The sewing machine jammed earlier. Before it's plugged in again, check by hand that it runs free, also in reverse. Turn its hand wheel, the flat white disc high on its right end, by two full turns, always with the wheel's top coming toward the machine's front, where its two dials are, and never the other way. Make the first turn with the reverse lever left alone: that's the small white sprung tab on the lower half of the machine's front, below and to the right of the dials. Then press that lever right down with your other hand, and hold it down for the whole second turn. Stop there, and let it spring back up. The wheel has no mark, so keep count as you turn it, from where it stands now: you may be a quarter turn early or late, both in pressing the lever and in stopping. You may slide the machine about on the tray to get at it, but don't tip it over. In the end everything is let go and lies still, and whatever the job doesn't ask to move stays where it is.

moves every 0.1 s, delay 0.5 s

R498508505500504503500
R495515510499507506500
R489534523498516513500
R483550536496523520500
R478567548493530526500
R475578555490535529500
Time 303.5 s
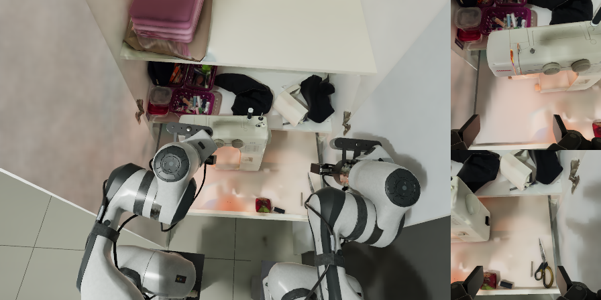C564 R590696332503589546600502491090e559650185 L481698343502589545599503489090e444649199

R474581558487536531500
R472582559485536531500
R472577557483534530500
R472571557482533529500
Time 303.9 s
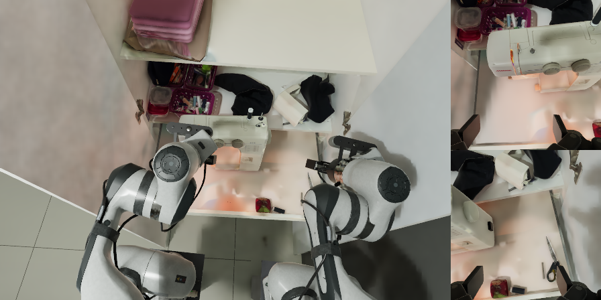C564 R586707338497589546595517472090e561644193 L481698343502589545599503489090e444649199

R474565556481530528500
R475561554481529527500
R477556551480526525500
R476553548479524524500
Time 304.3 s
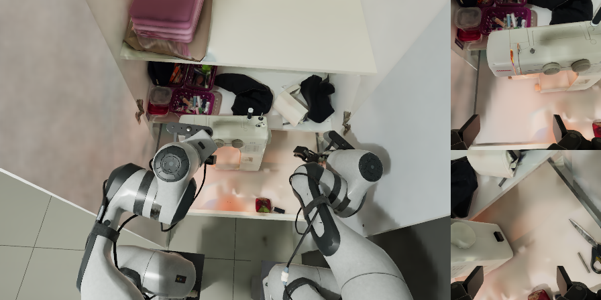C564 R578731351484591539569538439090e566629219 L481698343502589545599503489090e444649199

R473548543478521524500
R472543540478519524500
R472538536478516523500
R474533533479513522500
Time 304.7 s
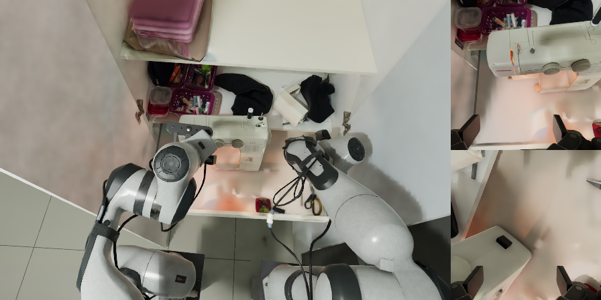C564 R570750364468590529537540416090e571624250 L481698343502589545599503489090e444649199

R477527529481510520500
R479522526482509518500
R482516522485507516500
R483511519487505514500
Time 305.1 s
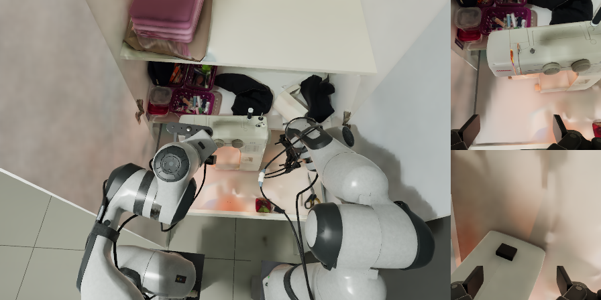C564 R562764373452586517512526404090e571629275 L481698343502589545599503489090e444649199

R487506515491504511500
R490502513494503509500
R492498511496503506500
R494496509498503505500
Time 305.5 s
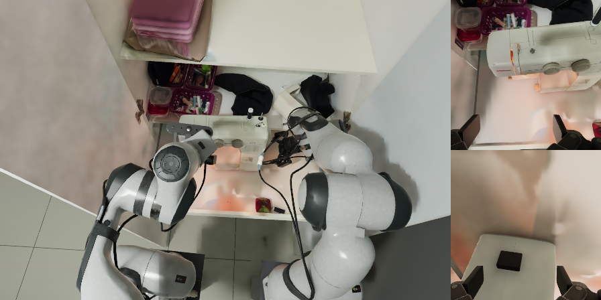C564 R555772378438579505501508400090e572637291 L481698343502589545599503489090e444649199

R495494507499503504500
R495494506499503504500
R496494506499503504500
R496494506499503504500
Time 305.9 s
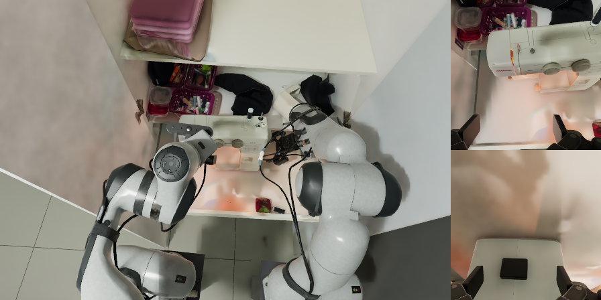C564 R553776380433574500500501400090e573642298 L481698343502589545599503489090e444649199

R497496505499502503500
R498498503
R499500502
R499502501
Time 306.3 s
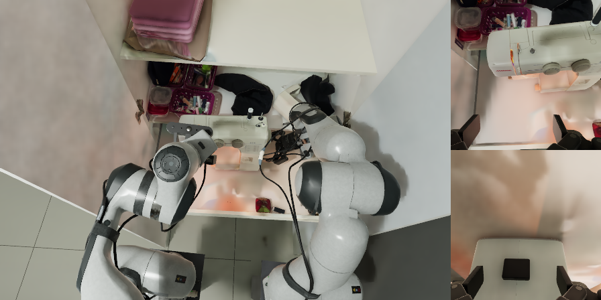C564 R553775381433574501499500400090e573642298 L481698343502589545599503489090e444649199

hold
hold
hold
hold
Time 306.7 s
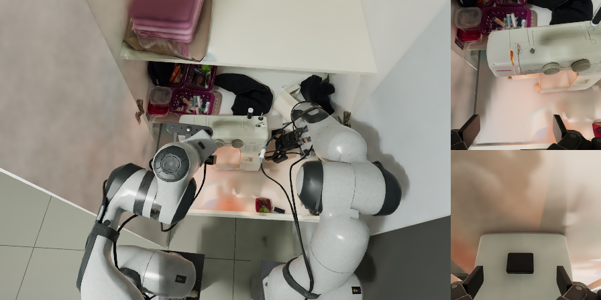C564 R552774382431572501497499400090e574642299 L481698343502589545599503489090e444649199

hold
hold
R499499499
R497499499
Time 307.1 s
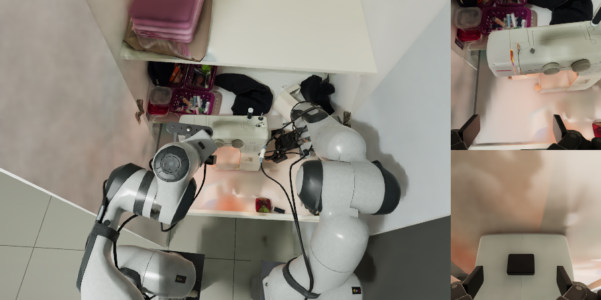C564 R552774382431572501497499400090e574643299 L481698343502589545599503489090e444649199

R495499499
R494499499
R493499499
R493499499
R493499499
R494499499
R494500499
R494500499
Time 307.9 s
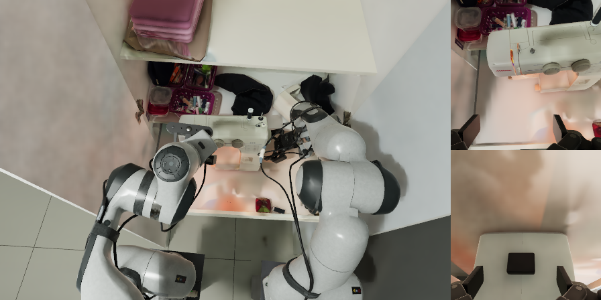C564 R551774382430572501498499400090e574643299 L481698343502589545599503489090e444649199

R492500499
R491500499
R488500499
R483500499
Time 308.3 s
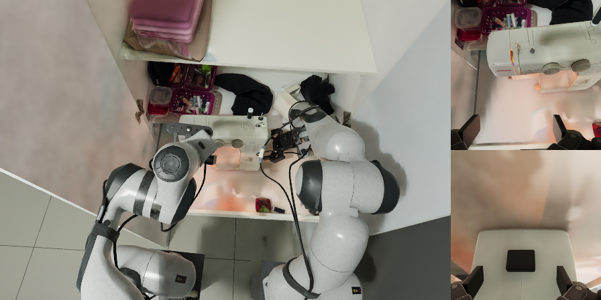C564 R549774382430571501498499400090e573643299 L481698343502589545599503489090e444649199

R477500499
R472500499
R465500498
R458499497
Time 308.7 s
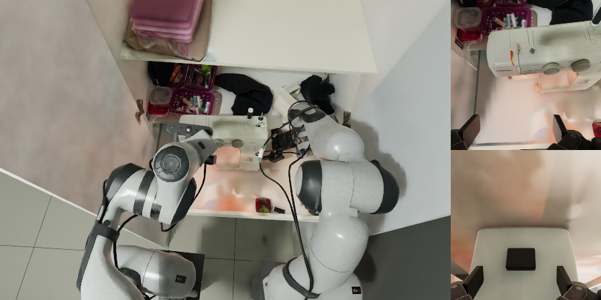C564 R548774383430571501498499400090e573643299 L481698343502589545599503489090e444649199

R451498495
R444498494
R437497493
R430496492
R500500500500500500500
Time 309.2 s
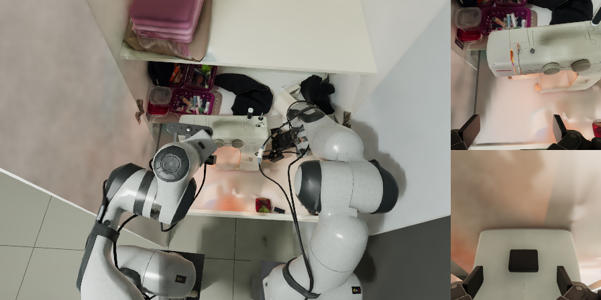C564 R548775384431572502497500400090e573643299 L481698343502589545599503489090e444649199

R500500500
R504500499
R504500500
R501498499500499502500
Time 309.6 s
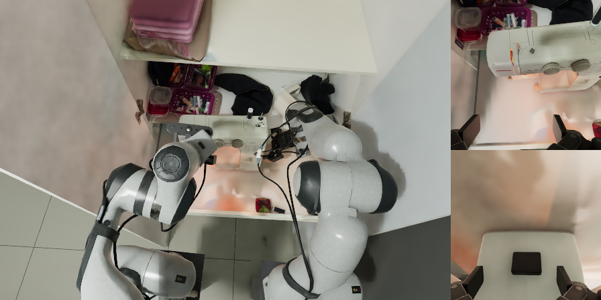C564 R549775384432573503496501400090e572643299 L481698343502589545599503489090e444649199

R497496499500499503500
R491494498499499504500
R487493498499498505500
R481491497499498507500
R475488497499498508500
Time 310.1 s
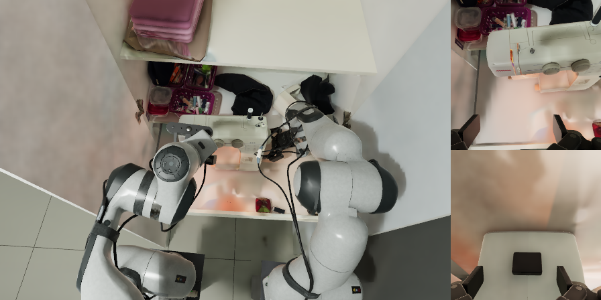C564 R549775384432573503496501400090e573643299 L481698343502589545599503489090e444649199

R470486496499497510500
R464483496499497511500
R458481495499497512500
R453479495499496512500
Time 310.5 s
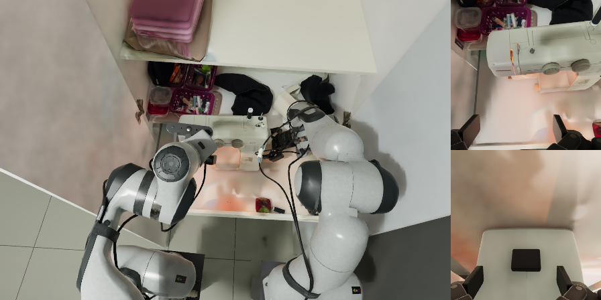C564 R548774384430571502497500400090e573643299 L481698343502589545599503489090e444649199

R448479495499496512500
R442478494499496512500
R437478494499497512500
R431478494498497513500
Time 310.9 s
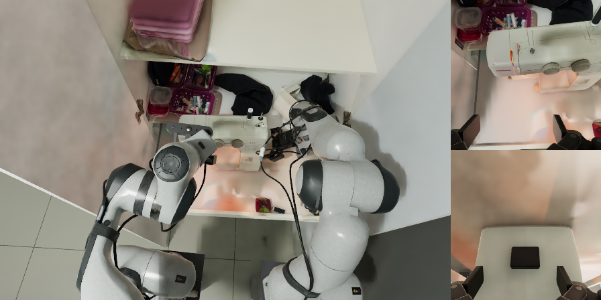C564 R548773384428569502497499400090e574644300 L481698343502589545599503489090e444649199

R431478494498497513500
R427479494498497513500
R430480495498498512500
R500500500500500500500
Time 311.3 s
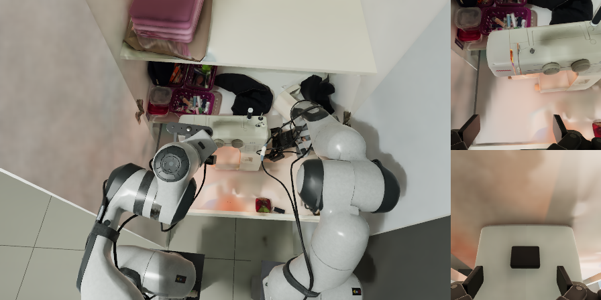C564 R548773384427568501498500400090e575644300 L481698343502589545599503489090e444649199

R500500500
R501500500
hold
R496498498500499501500
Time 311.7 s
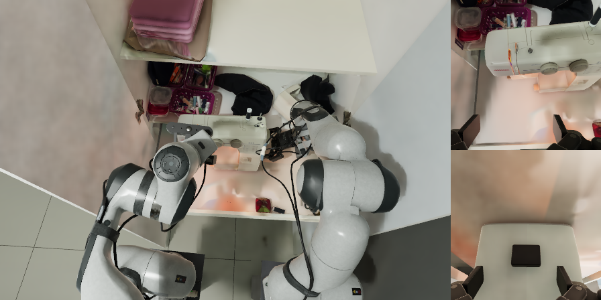C564 R547773384426567501498500400090e575644300 L481698343502589545599503489090e444649199

R488496497499499503500
R478493496499498505500
R468491495498498507500
R459488493498497509500
R449485492497496511500
R440482491497496513500
R433480489497495515500
R426478489497495515500
R427479489497495514500
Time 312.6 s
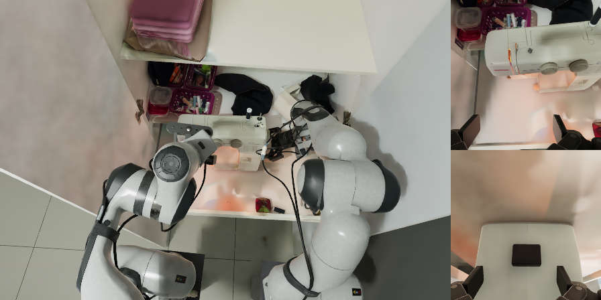C564 R547773384425566501498500400090e575644300 L481698343502589545599503489090e444649199

R426480490497495513500e488500500
R424480490497495513500
R425481490498495512500
R429482489498495511500
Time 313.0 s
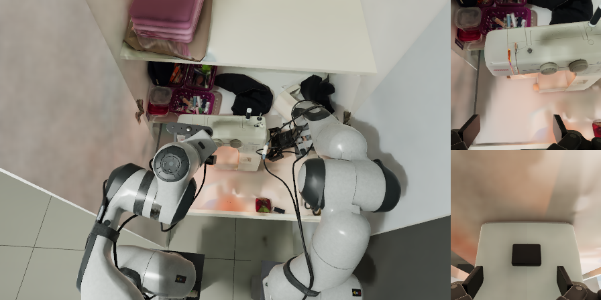C564 R546772384423564501498499400090e576645301 L481698343502589545599503489090e444649199

R433483489498495510500e487499500
R425482488497494512500
R420482488497494512500e484500501
R420484489498494511500
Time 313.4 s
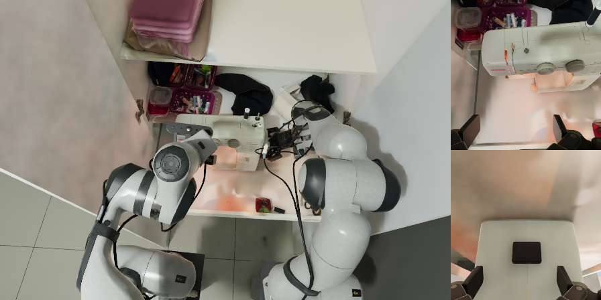C564 R543771384422562501498499400090e576645301 L481698343502589545599503489090e444649199

R416484488498494510500e481500501
R416486488498494509500
R419487488497494509500
R419488487497494508500e480500501
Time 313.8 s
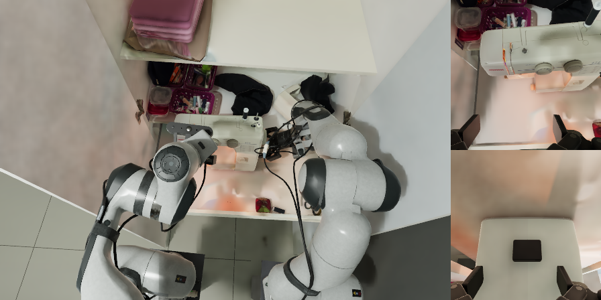C564 R543771384421561501498499400090e576645301 L481698343502589545599503489090e444649199

R418488487497494508500
R414489487497494508500e478500501
R414491487497494507500
R410491486497494507500e475500501
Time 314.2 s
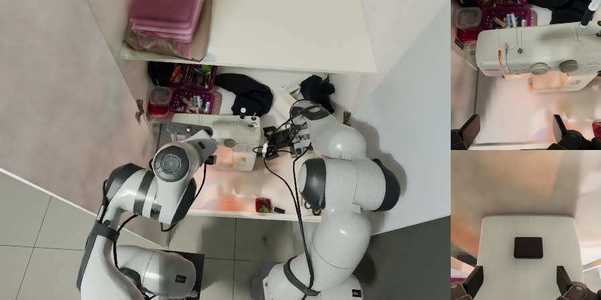C564 R540770385420560501498499400090e576645301 L481698343502589545599503489090e444649199

R411493486497494505500
R407493486497493506500e472500502
R500500500500500500500
R500500500500500500500
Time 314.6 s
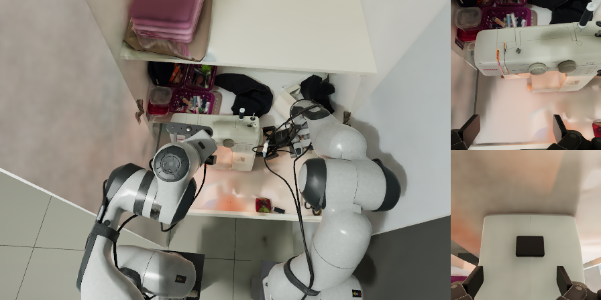C564 R539769385419558502497499400090e576645301 L481698343502589545599503489090e444649199

R490501498
R492502499
R497503500
R500503500
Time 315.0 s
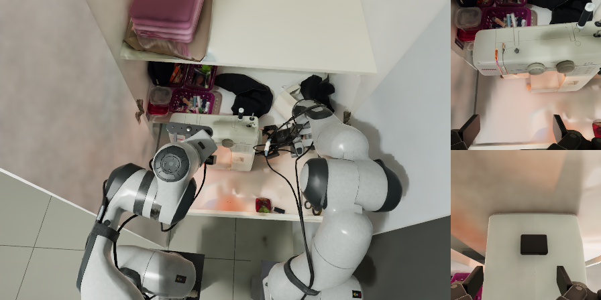C564 R543768386418557505494499400090e577645301 L481698343502589545599503489090e444649199

R500503500
R501503500
R501503501
R501503500
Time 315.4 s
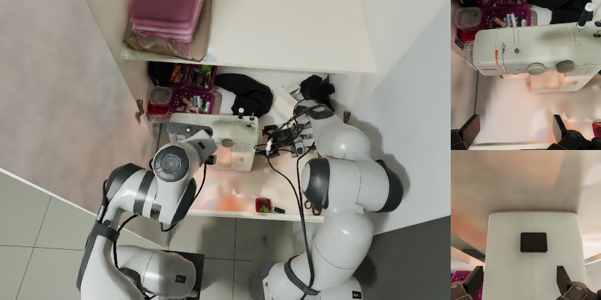C564 R541768386417556503496499400090e578645301 L481698343502589545599503489090e444649199

R501502500
R502501499
hold
hold
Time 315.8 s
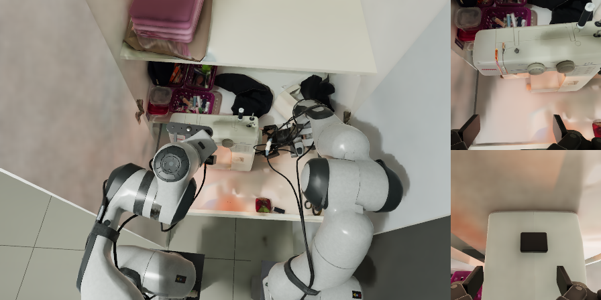C564 R540768386418557503496500400090e577645301 L481698343502589545599503489090e444649199

hold
hold
hold
R501500495500500500470
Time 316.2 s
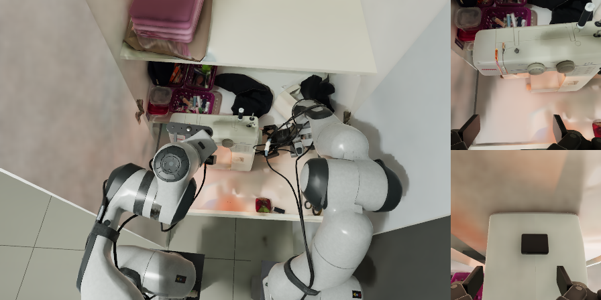C564 R541768386418557503496500400090e577645301 L481698343502589545599503489090e444649199

R503500492500500500470
R505500488500501500472
R505499485500501500488
R504498485
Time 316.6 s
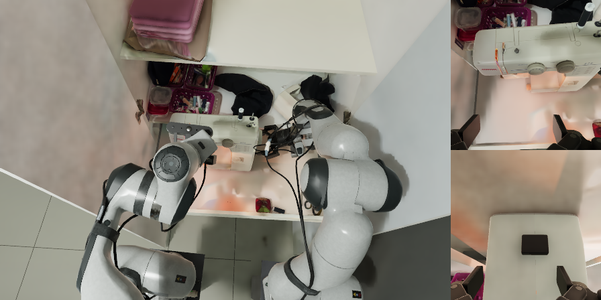C564 R541768386418558504495500400090e577645301 L481698343502589545599503489090e444649199

R503495485
R502493489
R501491491
R501490494503500500500
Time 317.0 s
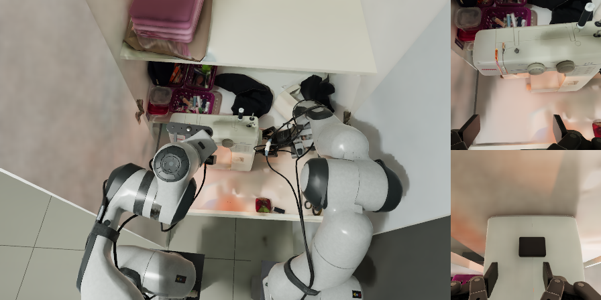C564 R542770385418558503495498400060e577645301 L481698343502589545599503489090e444649199

R501490494503500500500
R501490495503500500500
R501491495503500500500
R501492495503500500500
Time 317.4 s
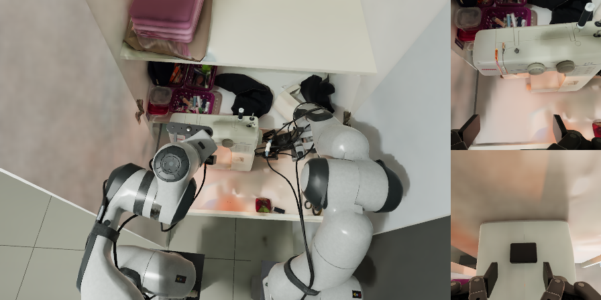C564 R542771382418558503494496400060e577645301 L481698343502589545599503489090e444649199

R501494496
R501496498
hold
hold
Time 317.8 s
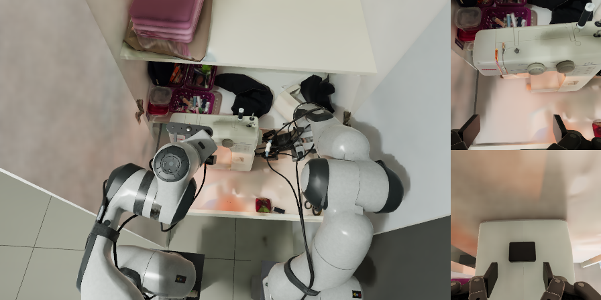C564 R542770382418558503495497400060e577644300 L481698343502589545599503489090e444649199

R500502502
R499502502
R499502502
R499502502
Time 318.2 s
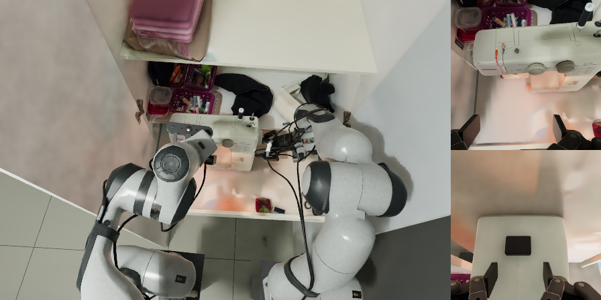C564 R542768380419558504495499400060e577642298 L481698343502589545599503489090e444649199

R499502502
R499502502
R499502502
R499502502
R500502502
R500503502
R500502502
R500502503
R500501503
R500500502
hold
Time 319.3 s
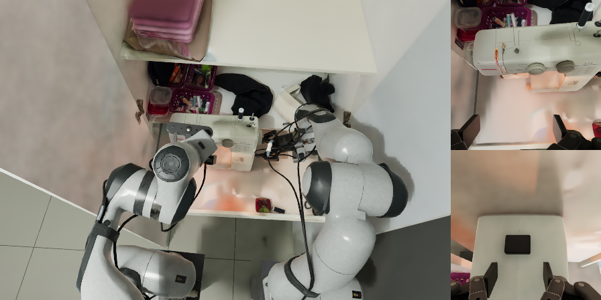C564 R542768380418558504494499400060e577642298 L481698343502589545599503489090e444649199

hold
hold
hold
hold
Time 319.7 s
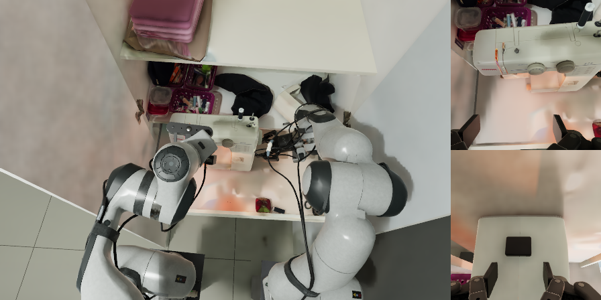C564 R542769381418558504494499400060e577643298 L481698343502589545599503489090e444649199

R497499499
R497499499
R497499499
hold
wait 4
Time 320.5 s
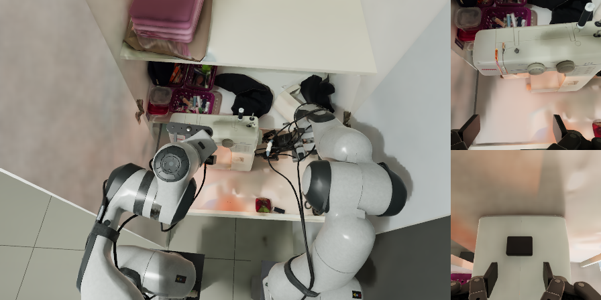C564 R542768381418557504495499400060e577643298 L481698343502589545599503489090e444649199

R476498498
R473497498
R470497496
R466495493
R459494492
R452493491
R446492490498499503500
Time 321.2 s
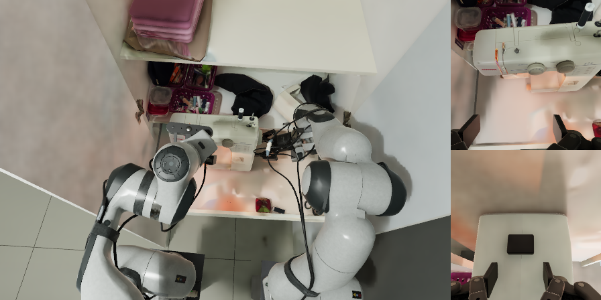C564 R541769382419558505494500400060e577643298 L481698343502589545599503489090e444649199

R440491490498498503500
R435491489497498504500
R430490489497498505500
R430490489497497506500
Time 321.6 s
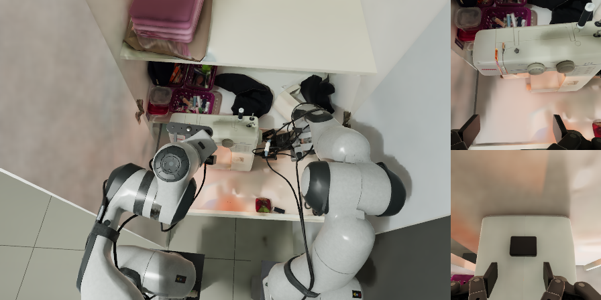C564 R541769383420560506493501400060e576642298 L481698343502589545599503489090e444649199

R431490489496497507500
R428490488496497507500e483499499
R426490488496497507500
R427489488496497508500
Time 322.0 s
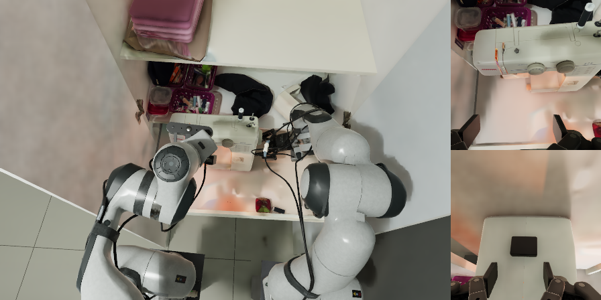C564 R541769383422562508492503400061e575641297 L481698343502589545599503489090e444649199

R424488487496496508500e482499499
R422488487496496508500
R417487485496496508500e480498499
R418488484495495508500
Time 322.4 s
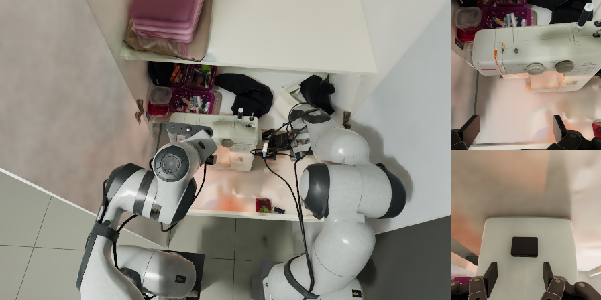C564 R540769383423563509491503400060e575641296 L481698343502589545599503489090e444649199

R409486481495494509500e478498499
R409488481495493507500
R422488481495494507500e480498499
R418487480495494508500e480498498
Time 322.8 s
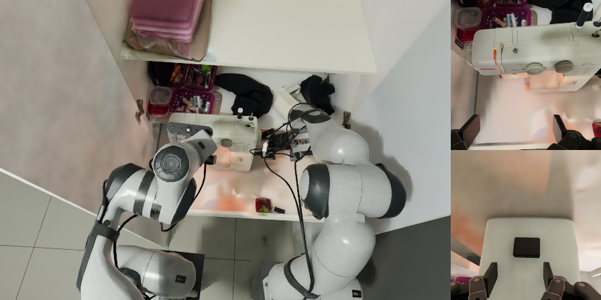C564 R542770384424564511489504401060e575641296 L481698343502589545599503489090e444649199

R500500500500500500500
R500500500
R503499500
R502499499
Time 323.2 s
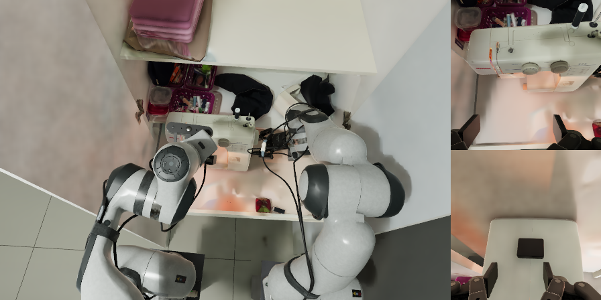C564 R538769385423563511489504401060e574641296 L481698343502589545599503489090e444649199

R502499499
R502499499
R500499498499499501500
R496499496499498502500
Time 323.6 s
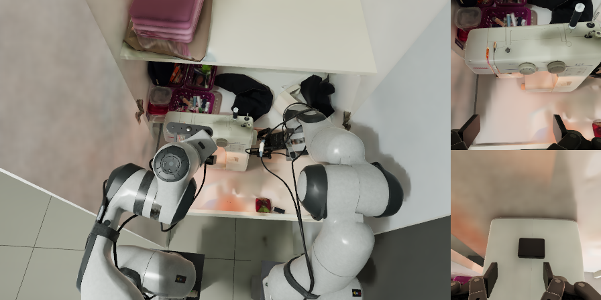C564 R536769385423563511489505401060e574641296 L481698343502589545599503489090e444649199

R492498495498498503500
R487498493497497504500
R484498492497497504500
R480498491496497505500
R475497489496496506500
R471497488495496507500
R467496486494495507500
R463496485494495508500
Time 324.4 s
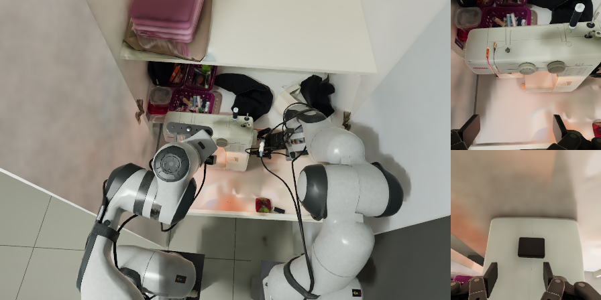C564 R536769385423563511489504401060e574641296 L481698343502589545599503489090e444649199

R458496484493494509500
R454495482493494510500
R451495481492493510500
R448494480492493511500
R445494480491493511500
R442494479491492512500
R440494479491492511500
R438494479491492511500
R436494479492492510500
R435494479492492510500
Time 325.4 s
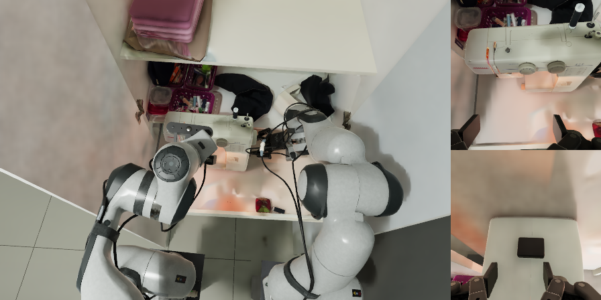C564 R536769385422562510490504401060e574641297 L481698343502589545599503489090e444649199

R433494479492492510500
R431493479492492510500
R431493479492492510500
R431493479492492510500
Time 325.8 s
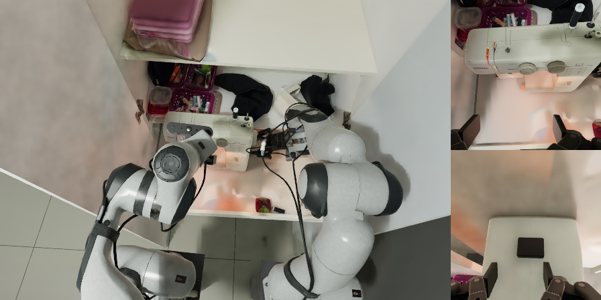C564 R536769385421561510490503401060e574642297 L481698343502589545599503489090e444649199

R431493479492492510500
R431493479492492510500
R431493479492492510500
R428493478492492510500e486505506
R426493477492492510500
R425493477492493510500
R426493478492493509500e484504505
R424493477492493509500
R425493477492493509500
R422492476492493509500e483503504
R420492476492493509500
